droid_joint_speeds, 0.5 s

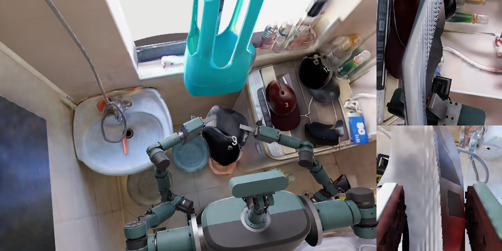R joints 135 -86 57 117 45 -46 -120, 388 -85 996, 47 88 -7, 6 -11 -99, 23. L joints -129 -116 116 -130 -30 89 -61, 430 50 1039, 34 -91 -22, 11 -20 97, 60. Camera 158 193 2127, 24 -4 -97, -17 -99 0

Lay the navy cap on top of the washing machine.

[0.00, 0.00, 0.00, 0.00, 0.00, 0.00, 0.00, 1.00, -0.05, 0.16, -0.20, -0.26, -0.24, 0.20, -0.12, 0.31]
